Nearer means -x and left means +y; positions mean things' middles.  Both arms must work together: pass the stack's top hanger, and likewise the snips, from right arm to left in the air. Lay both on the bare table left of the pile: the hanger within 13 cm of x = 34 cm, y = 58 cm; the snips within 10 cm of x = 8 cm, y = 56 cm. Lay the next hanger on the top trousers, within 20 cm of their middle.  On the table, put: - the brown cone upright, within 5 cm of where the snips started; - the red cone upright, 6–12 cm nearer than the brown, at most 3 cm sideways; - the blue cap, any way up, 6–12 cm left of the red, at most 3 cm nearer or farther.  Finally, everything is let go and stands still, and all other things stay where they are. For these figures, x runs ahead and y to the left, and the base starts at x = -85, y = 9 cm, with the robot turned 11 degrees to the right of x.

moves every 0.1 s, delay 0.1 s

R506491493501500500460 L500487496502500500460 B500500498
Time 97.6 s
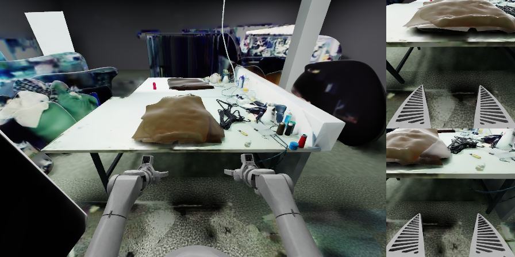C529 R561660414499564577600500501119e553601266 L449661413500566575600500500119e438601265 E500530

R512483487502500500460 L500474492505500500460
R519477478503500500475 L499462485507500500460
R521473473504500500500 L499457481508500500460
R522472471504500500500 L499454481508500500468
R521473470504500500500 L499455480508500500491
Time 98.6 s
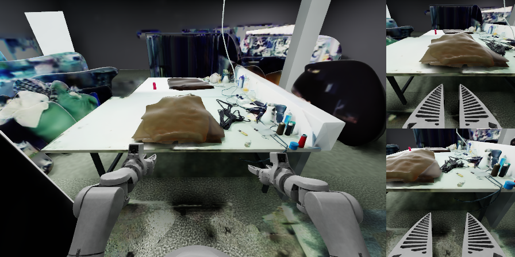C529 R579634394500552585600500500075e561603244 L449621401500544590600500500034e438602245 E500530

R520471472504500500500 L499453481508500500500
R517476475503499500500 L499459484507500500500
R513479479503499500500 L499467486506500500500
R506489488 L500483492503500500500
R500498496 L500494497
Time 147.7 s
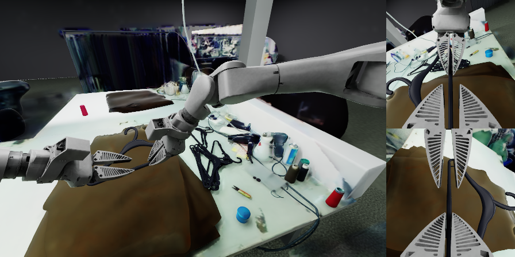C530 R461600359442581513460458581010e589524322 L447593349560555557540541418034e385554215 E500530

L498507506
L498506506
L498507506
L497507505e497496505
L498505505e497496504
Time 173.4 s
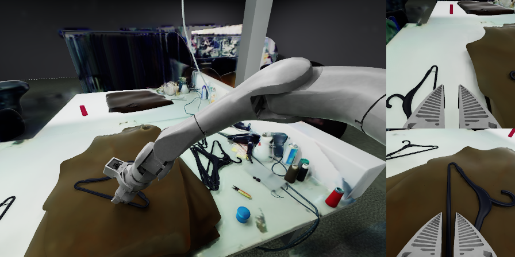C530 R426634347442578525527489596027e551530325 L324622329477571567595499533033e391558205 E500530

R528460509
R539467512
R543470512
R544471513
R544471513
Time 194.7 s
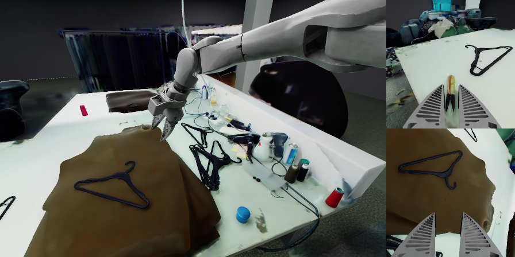C530 R461590393455587522436452560058e569506325 L326658261419550531535499594032e434567176 E500530

L515453482
L521457476
L514476481
L504492489
L501501495
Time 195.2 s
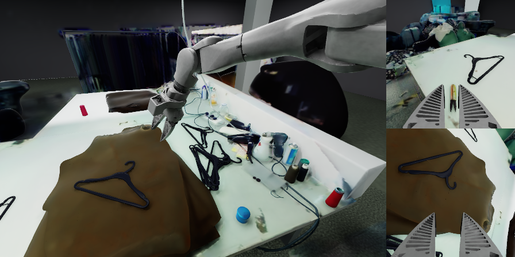C530 R461590393455587522436452560058e569506325 L332639256419550531536499593032e440551167 E500530

L500501497
L500501498
L501501498
L500501498
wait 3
R518504512501502499500e508502500
R570518542502506495500e525507498
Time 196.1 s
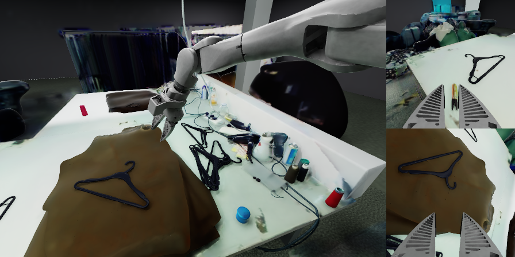C530 R462590393455587522436452560058e570507325 L332639255419550531535499594032e441551167 E500530

R645539571502512488500e546515494
R609529550501510491500e534513495
R645539540499512487500e541517490
R604531522499507490500e529512492
R671549513495513485500e545518484
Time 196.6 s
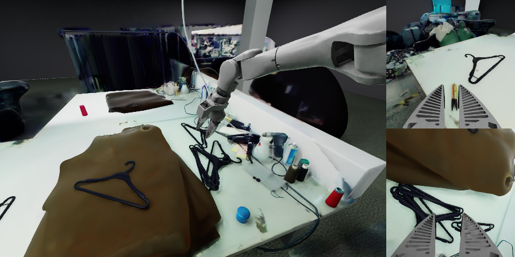C530 R511602416472592529438460567058e584511323 L332639255419550531535499594032e441551167 E500530

R615533502496508490500e530512488
R674547481492513483500e542518479
R612531480494507489500e527512485
R653541454490511485500e535516477
R594525466493506491500e522510485
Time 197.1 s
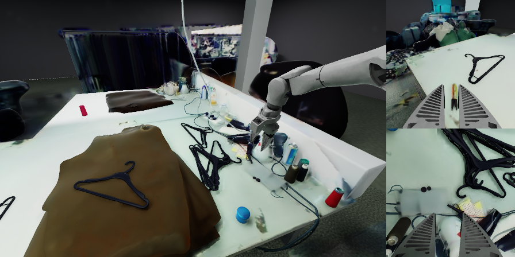C530 R593620412503597522445483582058e607516313 L335637256420550532536499593032e443549167 E500530

R612528450491508489500e525512481
R586520455492505491500e519510484
R556514468494504494500e512507489
R512505491
R502503497
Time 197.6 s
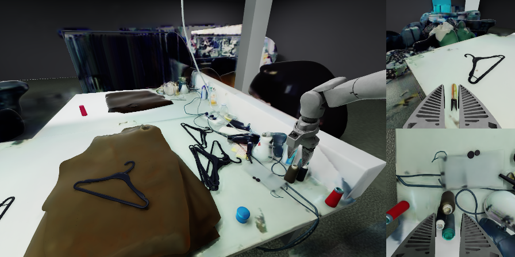C530 R628631397518598511451499587058e612522308 L332639255419550531535499594032e441551167 E500530

R500503497
R500503497
R500503497
R500503498
R500502499
hold
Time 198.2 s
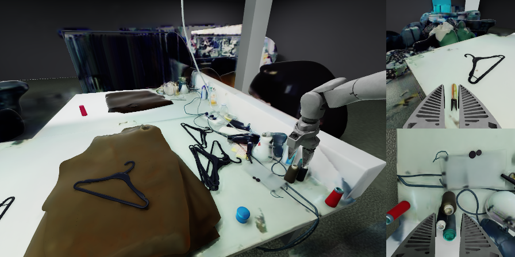C530 R628632396518598510451500587058e612523308 L332639255419550531535499594032e441551167 E500530

hold
hold
R500505500
R500510500
R499512501
R500511501
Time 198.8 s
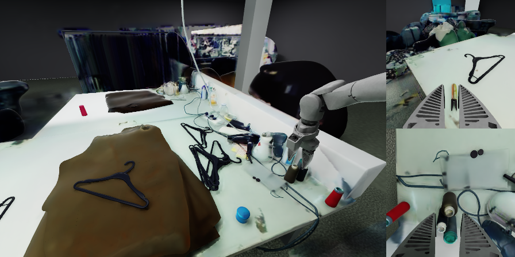C530 R628634396518598510451500587058e611524309 L332639255419550531535499594032e441551167 E500530

R499509502
R499508502
R498506503
R498505502
R497505502
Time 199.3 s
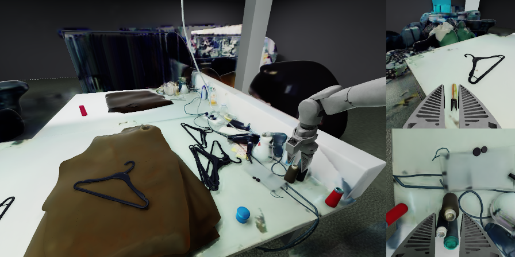C530 R629638396518598509451501587058e610526309 L332639255419550531535499594032e441551167 E500530

R498505502
R499505503
R498505503
R497505502
R497505502
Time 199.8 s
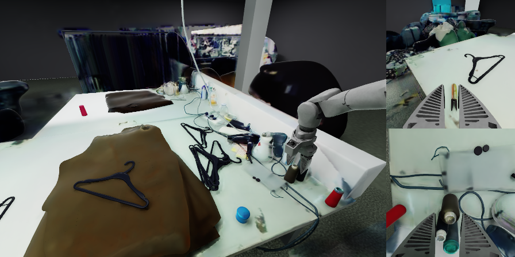C530 R629641396518598509451501587058e610528310 L332639255419550531535499594032e441551167 E500530

R498504503
R498504503
R497505502
R497505502
R497504502
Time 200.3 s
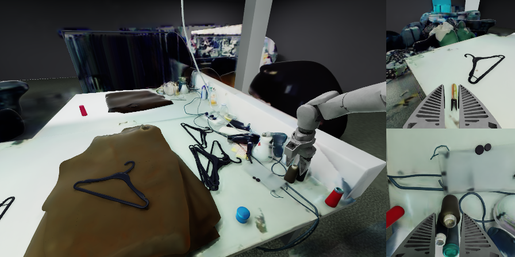C530 R629644396518598509451501587058e609530310 L332639255419550531535499594032e441551167 E500530

R497504503
R497502503
R498500502
R497499502
R497499502
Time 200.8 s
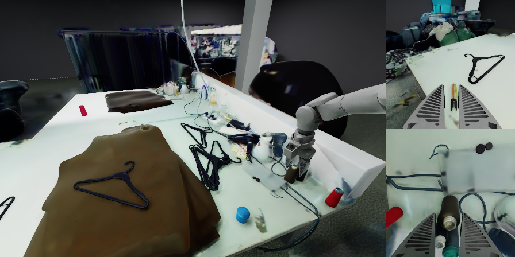C530 R629645396518598509451501587058e609531310 L332639255419550531535499594032e441551167 E500530

R498499503
R499499502
hold
hold
hold
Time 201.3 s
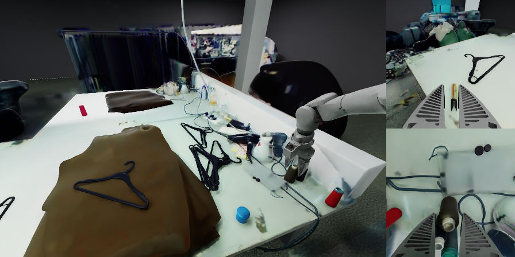C530 R628645396518598510451500587058e609531310 L332639255419550531535499594032e441551167 E500530

hold
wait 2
R501499501500500500480
R501499501500500500480
R499500500500500500490
R498502498500500500494
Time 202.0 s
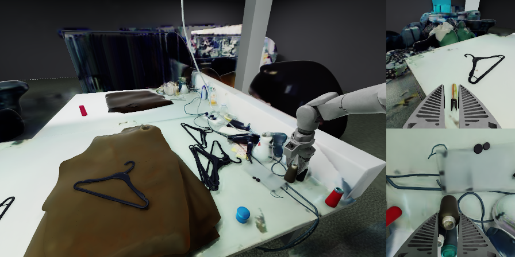C530 R628644397518598510451500587045e609531310 L332639255419550531535499594032e441551167 E500530

R500501499500500500493
R501500499500499500493
R498486499
R495472497500500500504
R488465498501501499490
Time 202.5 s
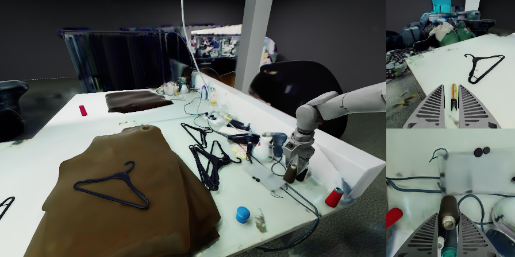C530 R626642396517598510451500587046e610528310 L332639255419550531535499594032e441551167 E500530

R482466496
R487478499501500500504
R498489502
R502497500
R501498500500500499490
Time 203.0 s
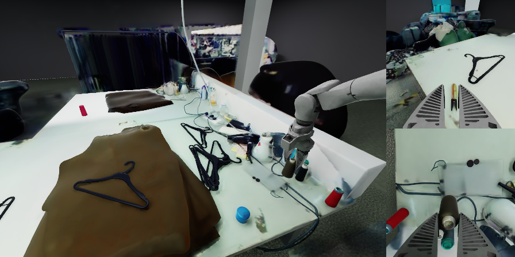C530 R621633395517598510451499587045e613519307 L332639255419550531535499594032e441551167 E500530

R501498500
R502498500500500499504
R502499500
hold
hold
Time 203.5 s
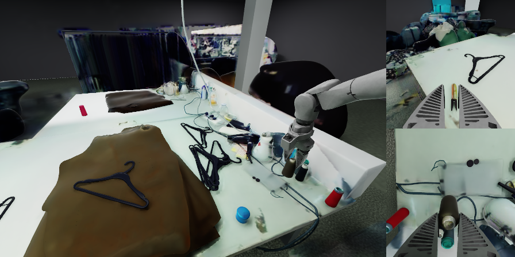C530 R621632395518598510451500587045e613519307 L332639255419550531535499594032e441551167 E500530

R501500500500500500490
hold
R500500500500500500504
hold
R495502500500499500500e499500501
R481505499499496500490e497498502
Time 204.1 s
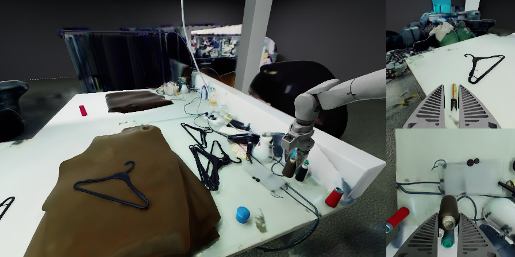C530 R621632394518598510451500587045e612519307 L332639255419550531535499594032e441551167 E500530

R461508498499492500490e495496504
R442510496499488500504e493493506
R429510493500484500500e492491507
R422510488500482500500e491490507
R419508482501482501500e490490507
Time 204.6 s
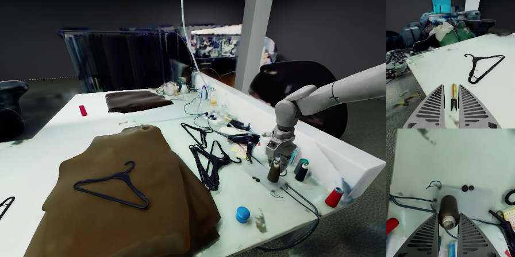C530 R602637391517598511438502578045e610517309 L332639255419550531535499594032e441551167 E500530

R421506478501482501490e490489507
R428503475501482501490e490490506
R439502475501484501504e491491505
R453500478501488502500e494493504
R470499487501493502500e496495502
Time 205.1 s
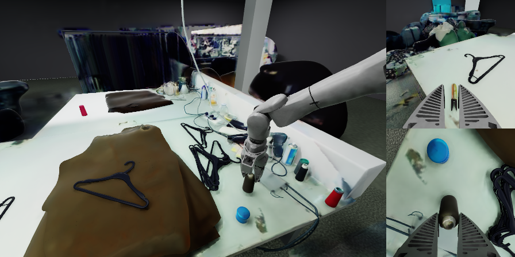C530 R565641378512598516416501555045e605513313 L332639255419550531535499594032e441551167 E500530

R486498497501497501500e498498501
R495498502
R497498502
R498499501
R498499501
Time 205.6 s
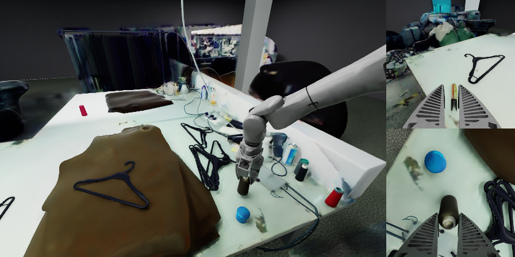C530 R560641376510598517414500551045e604511313 L332639255419550531535499594032e441551167 E500530

R498499501
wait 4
R500506500
R500511500
R500512499
R501510498
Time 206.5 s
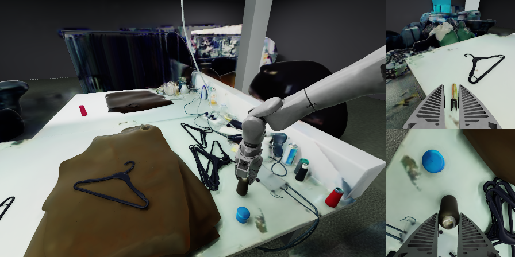C530 R559642377510598518414500551045e604512313 L332639255419550531535499594032e441551167 E500530

R501507499
R501506499
R502504499500500500516
R502503499500500500516
R502502498500501500512
